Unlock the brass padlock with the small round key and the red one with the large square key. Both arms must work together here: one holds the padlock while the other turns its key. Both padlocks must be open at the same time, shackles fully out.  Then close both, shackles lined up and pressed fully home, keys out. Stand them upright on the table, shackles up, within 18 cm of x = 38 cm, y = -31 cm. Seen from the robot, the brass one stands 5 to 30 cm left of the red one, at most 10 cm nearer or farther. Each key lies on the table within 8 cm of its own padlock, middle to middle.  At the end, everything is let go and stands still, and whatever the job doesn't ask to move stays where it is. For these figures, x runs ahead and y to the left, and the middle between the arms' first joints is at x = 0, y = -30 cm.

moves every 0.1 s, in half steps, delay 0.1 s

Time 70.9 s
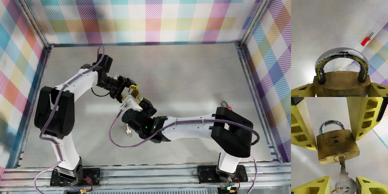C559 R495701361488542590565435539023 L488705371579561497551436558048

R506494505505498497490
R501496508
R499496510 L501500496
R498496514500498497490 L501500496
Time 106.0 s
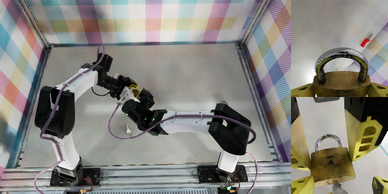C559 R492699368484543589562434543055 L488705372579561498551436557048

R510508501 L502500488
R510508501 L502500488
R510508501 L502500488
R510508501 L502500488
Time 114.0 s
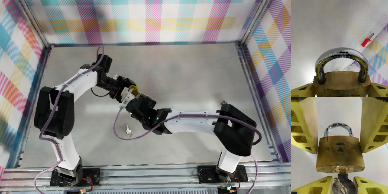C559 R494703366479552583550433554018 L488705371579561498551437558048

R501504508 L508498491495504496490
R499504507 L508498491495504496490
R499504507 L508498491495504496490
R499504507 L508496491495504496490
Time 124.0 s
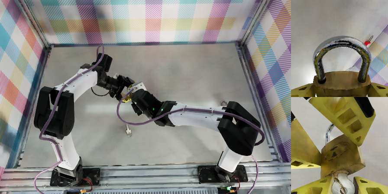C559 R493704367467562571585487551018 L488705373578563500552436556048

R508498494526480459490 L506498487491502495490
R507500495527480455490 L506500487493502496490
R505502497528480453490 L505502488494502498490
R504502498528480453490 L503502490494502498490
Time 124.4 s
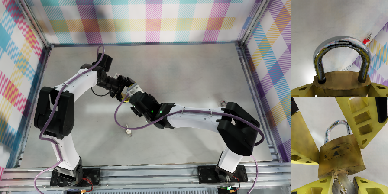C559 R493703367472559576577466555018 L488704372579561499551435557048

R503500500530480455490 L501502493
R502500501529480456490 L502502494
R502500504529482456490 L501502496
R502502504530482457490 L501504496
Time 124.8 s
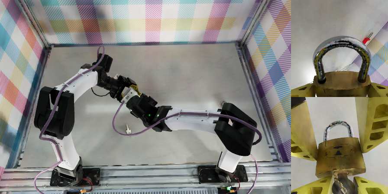C559 R494703367478554581562443554018 L489704371579561498551436557048

R503502500522486471490 L501504496
R504500495512490486490 L501504496
R506500490503494500490 L500504497
R507498485499496507490 L500504497
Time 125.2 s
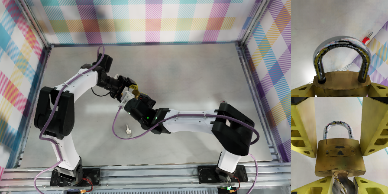C559 R494702367482550585550431552018 L489704371579561497551436557048

R507500485499498507490 L500504497
R510498482499496507490 L500504497
R514496477498496506490 L500504497
R514496477498496506490 L498504499
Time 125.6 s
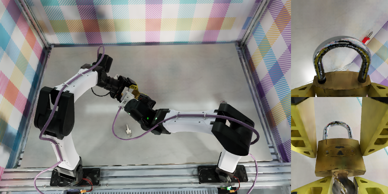C559 R494702366482550585551431551018 L489704371580561497551436558048

R515494476499496504490
R517492473 L499504502
R516492474 L497504503
R516494477497496503490 L498506506
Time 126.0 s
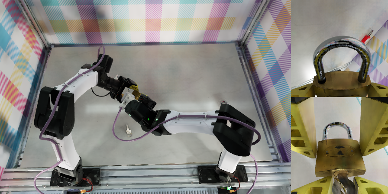C559 R494702365482549585551431551018 L489704370580560496551436558048

R514496480497496503490 L496506507
R514496480497496503490 L496506507
R514496480497496503490 L496506507
R514496480497496503490 L496506507
R510496482 L492506509503496505490
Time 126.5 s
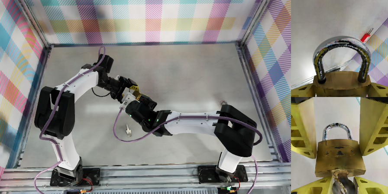C559 R495701365481549585551431551018 L490704369581559494551436558048

R506498487 L488508514505496507490
R502502491 L485512518506494508490
R502502494 L485512518506494508490
R504502495 L485510518506494508490
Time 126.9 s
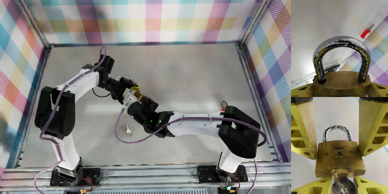C559 R496701363480549585552432552018 L491703368581557492550437559048

R503502497 L487510518506494508490
R503502497 L487510518506494508490
R503502497 L489508517508496506490
R504502498 L489508517508496506490
R504502498 L490508515508496506490
L490508515506496505490
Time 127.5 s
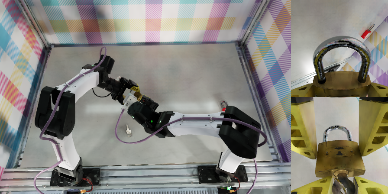C559 R496701363479549584552433552018 L491703368581558492551437559048

L492506516506496505490
L492504516506496505490
L492504516506496505490
L493504515507496504490
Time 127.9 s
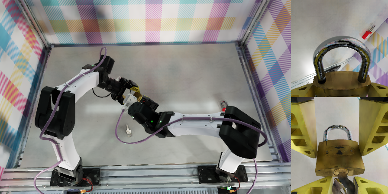C559 R496701363479550584552433553018 L490704368581559492551438559048

L494502513506496502490
L494502513506498502490
L495502512
L495502512
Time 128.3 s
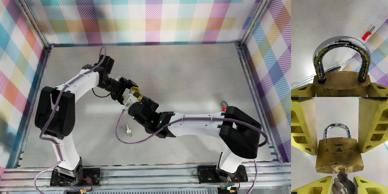C559 R496701363479550584552433553018 L490704368580559493551437559048

L497502510
L497500510
L498500509
L498500509
L498500509
L496500507
L496500507
L498500506
L498500506
L498500506
L498500506
L498500506
L496500505
L496500505
L497500503
R504498498494498498490 L497500503
R508498496488496493490 L497500503
R508498494488500493490 L497500503
R506498492490504494490 L497500503
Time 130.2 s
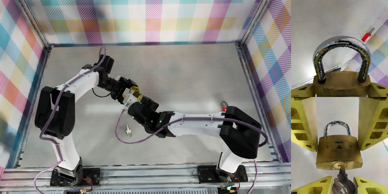C559 R496701362480551584550432553018 L490704369580559494551437558048

R508500491491508495490 L496502505
R508500491494512495490 L496502505
R508504491500510497490 L495504506
R508506491504510501490 L494506508502498507490
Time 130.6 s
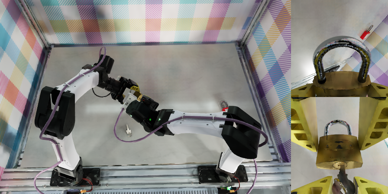C559 R497700362483554583550433554018 L491703368582557493550436558048

R508508491509508505490 L492508509504496508490
R508510491510506506490 L491510511504496508490
R509512492509502508490 L491510511504496508490
R509510492505496507490 L491510511504496508490
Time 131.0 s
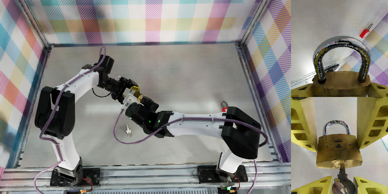C559 R497700361484550585552431551018 L491703368582557492550436559048

R512508492503492505490 L491508511504496508490
R513506490500488503490 L492508509504496508490
R511504493496490502490 L495504506503498505490
R505508497491492498490 L500496497
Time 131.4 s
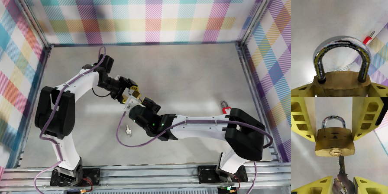C559 R498697360479547586553432550018 L488707372577564499553437558048

R510540498482494487490 L526472469490510484490
R508560496477494478490 L536462460489514478490
R507564495480498481490 L536462460488514477490
R507566495486504483490 L534462463489512478490
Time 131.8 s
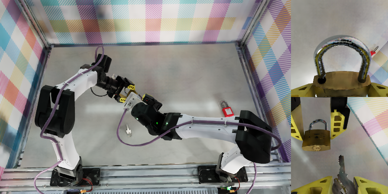C559 R498691359477544587555433549018 L485709374573568502555440558048

R508572496486504486490 L527462471491510480490
R511574499487504484490 L519464480494506479490
R513574503486504483490 L516468487497504482490
R512576505486502483490 L512472492499504486490
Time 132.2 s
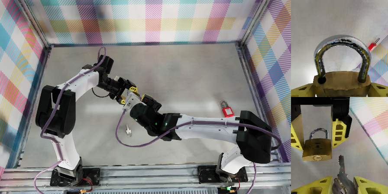C559 R497690358477544587556433549018 L488708371576565497554440559048

R512576505484502482490 L508478496501502490490
R510576503484500482490 L504482498502502494490
R510570503486500483490 L502488501
R508554499487498487490 L500494503
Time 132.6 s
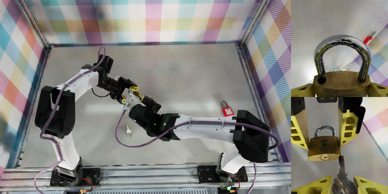C559 R497694358479546586555432549018 L489705370579561495551437559048

R507536498491498492490
R506522499494498495490
R506516499
R504514498
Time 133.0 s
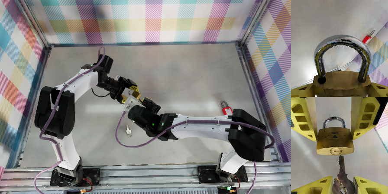C559 R498698358480550584552433552018 L489705370580560495551437559048

R504510498
R503506500
hold
L499504502
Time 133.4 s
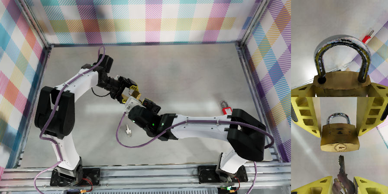C559 R498699358481551584551433553018 L489704370580560495551437558048

L497504500
R504498495 L496504502503500503490
R508496491 L495506503507502504490
R514494483499500502490 L492508504517506504490
R518488476499500504490 L488510508527508505490
R516490487491502514490 L484510510539512506490
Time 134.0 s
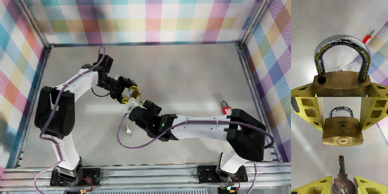C559 R500702357482553583549432554018 L489705370579561496552435555048

R511490496486502523490 L481514510547516506490
R496504517476502532490 L477518512550516508490
R491520536469504537490 L474522515553516508490
R482528550465504541490 L471522520556516508490
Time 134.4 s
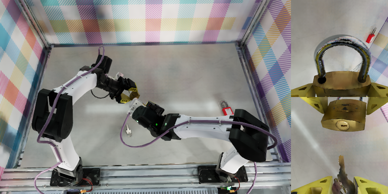C559 R502705358480559578554440559018 L488705371578562501557427537048

R466536553463500545490 L471520523558516509490
R452538554463498547490 L472516524559518507490
R443528556465496551490 L474514525560518509490
R433512561468496557490 L474514525560518509490
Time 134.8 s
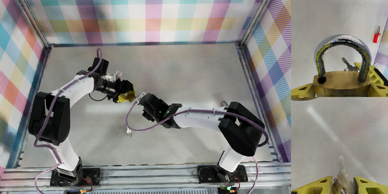C559 R506717366477573565564461566018 L484707372577563509562422514048

R428502565470496558490 L474514525560516509490
R428498562476496553490 L473514527562516507490
R427500556482496547490 L474512528562516507490
R428500546491494539490 L473510529563516508490
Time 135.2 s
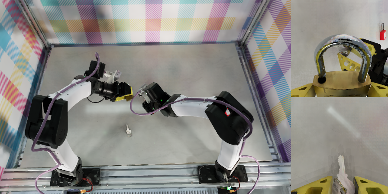C559 R503728376465579550572488569018 L481709373577561517563424486048

R430500543497494531490 L476508529565516507490
R437494538504496527490 L476508529565516507490
R442490538508496522490 L476506529565518507490
R450484532510498519490 L476504529565518507490
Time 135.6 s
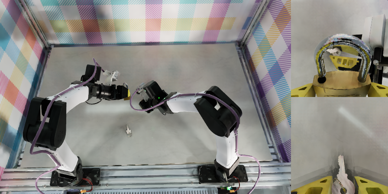C559 R498733379460579546572496570018 L478710375577559524563431466048

R461488525508498515490 L477500528566518505490
R470490517505498512490 L480498525566520505490
R473490514504498511490 L481496523567520504490
R477490512502498510490 L484492523567522504490
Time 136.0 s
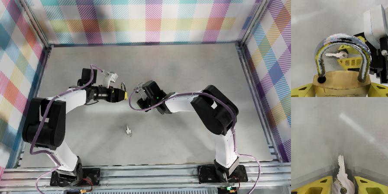C559 R496734381457577548572497569018 L475712377578555531562444444048

R478490511504498508490 L482494522566522503490
R478490511504498508490 L483496520566522503490
R480490509504498508490 L482502519564522501490
R480490509502498507490 L484508516560520503490
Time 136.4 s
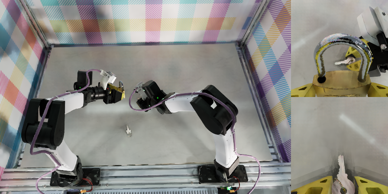C559 R495734381456576548572497569018 L472711380580547537556463426048

R481490507502498507490 L486514514557520503490
R485490506501498506490 L490516509544516503490
R489490504 L488516508541514503490
R492490504 L486516507541514503490
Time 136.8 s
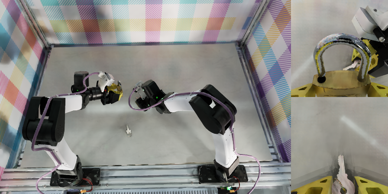C559 R494734382455575548572499570018 L470711382583539540550483415048

R495490503 L489518504536512501490
R497490503 L489520501527510502490
R497492503 L494518498518506500490
R497492503 L495516496513504500490
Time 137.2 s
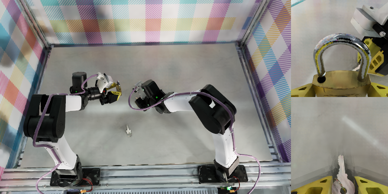C559 R493734382454575547571499570018 L469711383584534541545496411048

R497492503 L495518496508502499490
R497492503 L494522495
R499494502 L494522495
R499496502 L495520496
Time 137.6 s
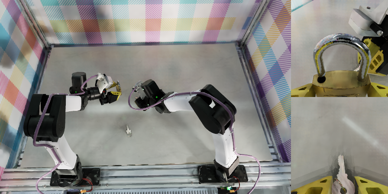C559 R493733382454575548571499570018 L469711383585533541543500410048

L497508500
R502496501 L500496503
R502496501 L499494504
hold
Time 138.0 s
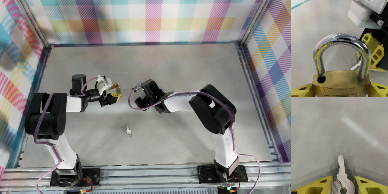C559 R493733382454575548571499570018 L469713383585532541544500410048

hold
hold
hold
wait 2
R500496500502500501538
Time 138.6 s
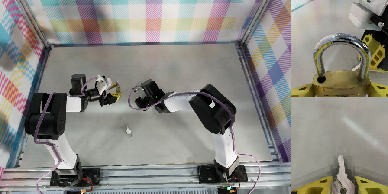C559 R493733382454575548571499570018 L468712383585532542544501410048

R500496500502500501538
R500496500502500501529
hold
hold
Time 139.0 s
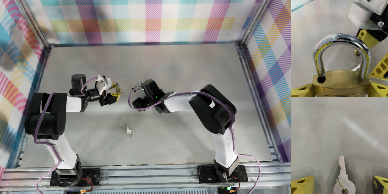C559 R493733382454574548571499570055 L468712383585532542544501410048

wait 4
R504496495
R504492495
R512476489 L504504501
R518466481 L507508504
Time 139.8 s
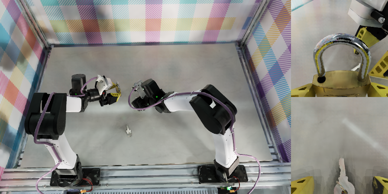C559 R492731383453573549571499570055 L468713383585532542544501410048

R535454467 L516514508
R549452457494500492500 L525516513
R546476457491500490500 L521508515
R562492460486504486500 L529504522507498501490
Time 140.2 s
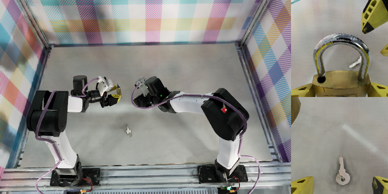C559 R495720380450570552571499570055 L469717383585533540543497410048

R579510459480506483500 L532504527510498501490
R585520461478506482500 L531504528510498501490
R592520467476510482500 L527502530510496501490
R592524470474510484500 L523494535513496500490
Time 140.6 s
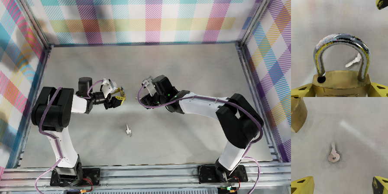C559 R504715377454572551574499567055 L473722382586535538542495409048

R601532467471510481500 L523492538516496500490
R606536466467510480500 L520494535514496499490
R605536465467510480500 L516492534516496500490
R603536464464508481500 L514492533516496500490
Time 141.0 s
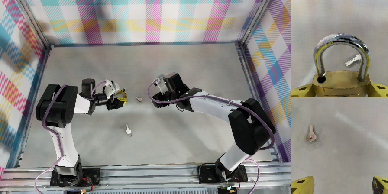C559 R518714376461578550580501560055 L475726383585535538542494410048

R576538462470504483500 L512484533517496498490
R576538459469502484500 L511484530517496498490
R581536459467504483500 L511484530516498500490
R597534459464506483500 L511488527514498499490
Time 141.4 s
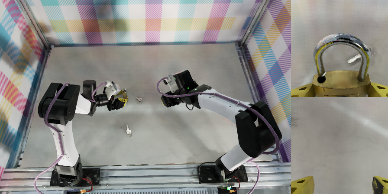C559 R530715376468583545584502555055 L475728384585535539543495410048

R577530460470504486500 L512486526514498499490
R571528458469502487500 L512484526514498499490
R574524458469502487500 L511484525514498499490
R590524458466506487500 L511488525513498500490
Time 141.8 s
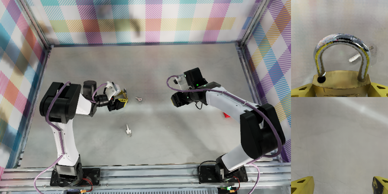C559 R543717375475589539587503548055 L476729384585534539543496410048

R570518462471504488500 L509488523511498499490
R565514463472502490500 L511488522510498501490
R568510465472502490500 L509490520508498499490
R581506468469504490500 L509492520507498501490
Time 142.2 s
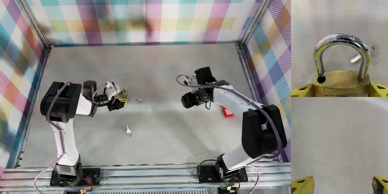C559 R556720372483593532591503542055 L476729385585533540543498410048

R563502474475504492500 L510492519507498501490
R560504472472502493500 L510494519507498501490
R567512467468502492500 L510494519507498501490
R581514466464506491500 L509494518507498501490
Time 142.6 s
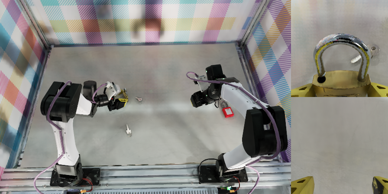C559 R567719372488595528593502536055 L476729385586533540543498410048

R564516467468504492500 L509494518
R560522462465502492500 L509494518
R569520461464504491500 L508494515
R582520464462506489500 L504494511
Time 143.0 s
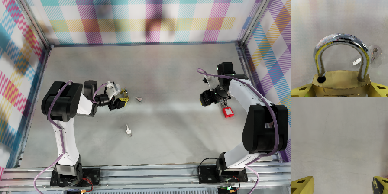C559 R578718372492597522595501530055 L477729386586533540543499410048

R569518464465506489500 L501494508
R556518461465502492500 L499494507
R545518459467500493500 L499496507
R545518462468500494500 L499496504
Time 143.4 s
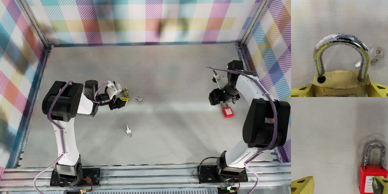C559 R589719371497599516597500524055 L477729387585533541544500410048

R542516462468500494500 L500496503
R532516464470500496500 L500496500
R527514465471498497500 L500496500
R522514464473500498500 L500496500
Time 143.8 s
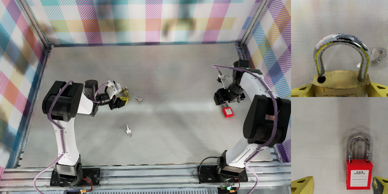C559 R595719371499599512598498522055 L477729387585533542544501410048

R522514464473500498500 L500496500
R521516465473500498500
R521516465472500500500
R515516466473498501500
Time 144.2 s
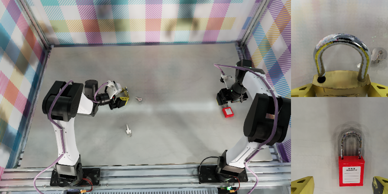C559 R598720370500600510598498520055 L477729387585533542544501410048

R508514465474498499500
R503512466476496501500
R501512467476496501500
R501512467476496501500
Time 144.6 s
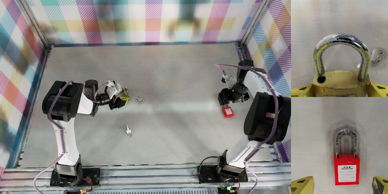C559 R599720370501600508598497519055 L477729387585533542544501410048

R500512469477496502500
R500512469480498502500
R497508472483498502500
R498504477489500501500
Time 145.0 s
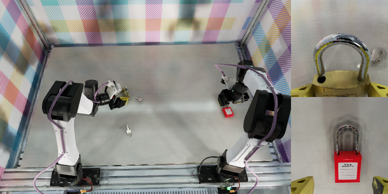C559 R599721368501600502598499521055 L477729387585533542544501410048

R499502486492500501500
R499500492
hold
hold
